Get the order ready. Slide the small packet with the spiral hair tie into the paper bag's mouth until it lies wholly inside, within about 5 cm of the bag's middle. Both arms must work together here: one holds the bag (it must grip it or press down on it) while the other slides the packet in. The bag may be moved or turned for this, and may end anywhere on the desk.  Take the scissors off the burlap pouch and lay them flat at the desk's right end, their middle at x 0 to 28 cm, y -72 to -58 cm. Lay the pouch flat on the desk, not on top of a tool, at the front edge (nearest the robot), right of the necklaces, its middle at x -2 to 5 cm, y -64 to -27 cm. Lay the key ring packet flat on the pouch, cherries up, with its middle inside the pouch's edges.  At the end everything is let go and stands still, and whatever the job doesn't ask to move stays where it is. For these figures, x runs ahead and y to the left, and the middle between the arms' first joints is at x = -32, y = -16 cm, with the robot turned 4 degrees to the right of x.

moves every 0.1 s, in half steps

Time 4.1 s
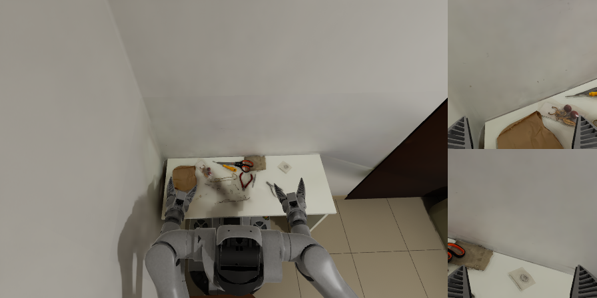C557 R582784391502535594594468509119e608739232 L454789391505538592595528483119e464749228

R486510517496490499493
R472520531490480500493
R454532553486470499483
R442540569481460498487
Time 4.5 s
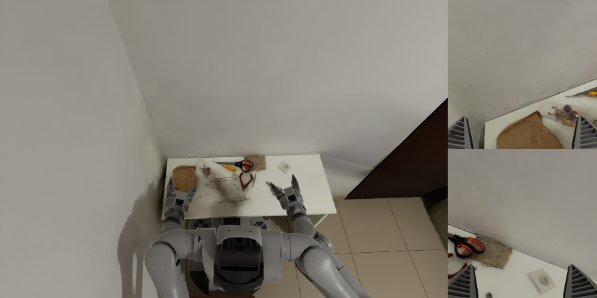C557 R574791398486544589592471528101e615746243 L454789391505538592595528483119e464749228

R438540583483454496480
R435540589483454496486
R437538593481452495480
R436538592481450495486
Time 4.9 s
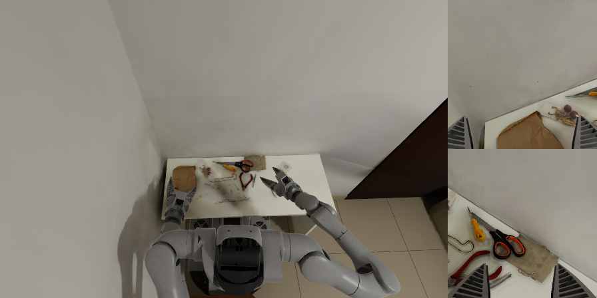C557 R559803412458557570576480562071e631752276 L454789391505538592595528483119e464749228

R441532599484452495479
R444520607487454494486
R450512622488450493480e455560698
R437514634484444495487e413590718
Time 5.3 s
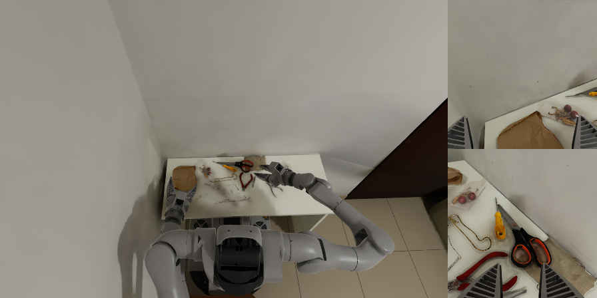C557 R550813423443565551558487581041e634750304 L454789391505538592595528483119e464749228

R438506612485454496495e419572689
R417510600484450497496e404552698
R410514589483448499500e390528696
R421506572489458501500e401508657
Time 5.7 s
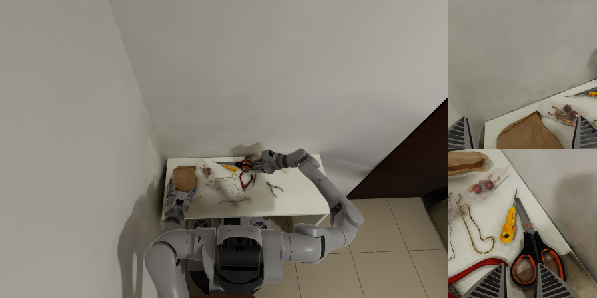C557 R538823434433571522531499595034e620760332 L454789391505538592595528483119e464749228

R437492555496472502500
R469494526499486502500
R487492513
R497498503
